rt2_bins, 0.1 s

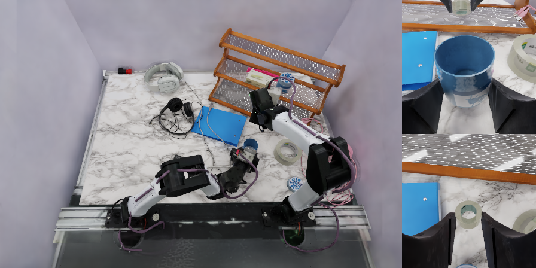R 387 -225 112, 64 -27 -72, -36 -93 2, 34. L 254 -166 67, 88 -48 1, -48 -87 7, 61. Camera -167 45 956, 49 -1 -87, -1 -100 1

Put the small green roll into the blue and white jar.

0 122 128 131 132 137 129 255 131 118 126 127 127 128 199
